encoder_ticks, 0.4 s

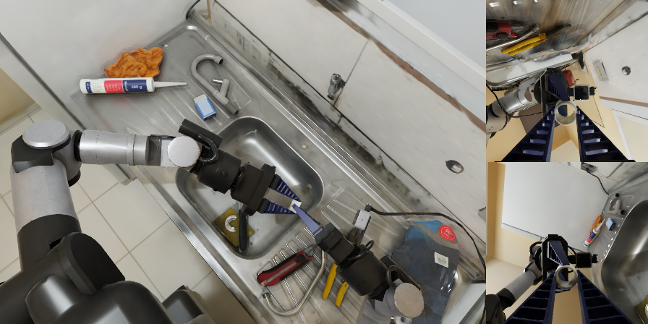R joints -45 -19 19 -58 -127 75 -116, 407 79 179, 1 99 13, 31 12 -94, 29. L joints -22 72 -31 -115 135 23 5, 404 85 181, 44 -84 -32, 88 33 33, 29. Camera 197 30 925, 24 27 -93, 75 -67 0
1537,1830,2269,1392,605,2901,730,29,1799,2867,1692,740,3587,2310,2108,29

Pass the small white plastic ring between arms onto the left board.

1543,1829,2269,1382,605,2893,732,52,1799,2867,1692,740,3587,2310,2108,24
